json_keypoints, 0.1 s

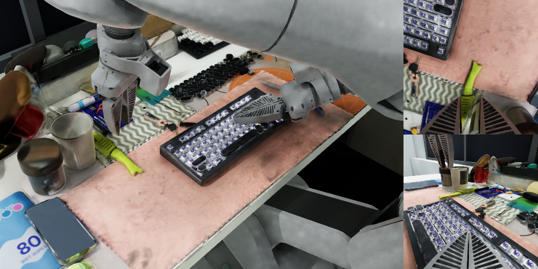R 480 -8 38, 51 80 -33, 85 -53 1, 0. L 554 267 124, 20 2 -98, -38 92 -6, 29. Camera -95 594 723, 57 -48 -67, -64 -77 0
{"right": {"points": [418.7, -104.0, 77.7, 471.1, -3.0, 38.3, 488.0, -13.7, 38.4]}, "left": {"points": [530.1, 265.3, 241.7, 544.7, 289.8, 122.5, 563.2, 244.6, 125.6]}}

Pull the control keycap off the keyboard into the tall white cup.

{"right": {"points": [418.3, -105.6, 75.2, 470.5, -5.0, 34.4, 487.4, -15.7, 34.5]}, "left": {"points": [521.0, 257.7, 240.5, 534.3, 282.2, 121.2, 552.3, 236.1, 124.1]}}
